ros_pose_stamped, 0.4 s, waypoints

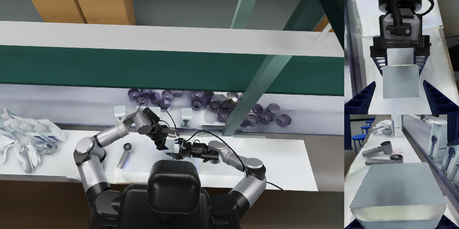R 370 10 126, 13 96 -26, 99 -14 0, 68. L 370 5 223, -6 -51 -86, -99 15 -1, 75. Camera -16 -16 1304, 47 1 -89, 4 -100 1
right_pose: {position: {x: 0.3697, y: 0.0105, z: 0.1265}, orientation: {x: -0.599, y: -0.520, z: -0.459, w: 0.400}}
right_gripper: {position: 0.0680}
left_pose: {position: {x: 0.3699, y: 0.0051, z: 0.2233}, orientation: {x: 0.629, y: -0.731, z: 0.178, w: 0.196}}
left_gripper: {position: 0.0747}

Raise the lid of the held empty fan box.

right_pose: {position: {x: 0.3697, y: 0.0105, z: 0.1265}, orientation: {x: -0.599, y: -0.520, z: -0.459, w: 0.401}}
right_gripper: {position: 0.0643}
left_pose: {position: {x: 0.3697, y: 0.0064, z: 0.2183}, orientation: {x: 0.636, y: -0.727, z: 0.171, w: 0.194}}
left_gripper: {position: 0.0741}
